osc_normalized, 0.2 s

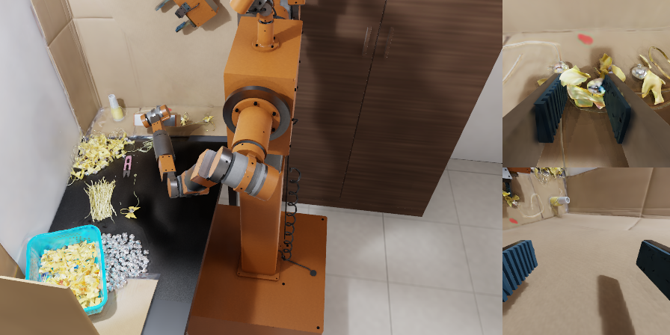R 376 -366 426, 78 -1 -63, 63 2 78, 88. L 428 -281 29, 9 -76 -65, -99 -12 0, 31. Camera -106 989 1196, 10 -67 -74, -99 -14 0

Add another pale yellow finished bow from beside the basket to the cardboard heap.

[0.000, 0.000, 0.000, 0.000, 0.000, 0.000, -1.00, -0.003, 0.001, -0.006, 0.000, -0.008, -0.016, -0.09]
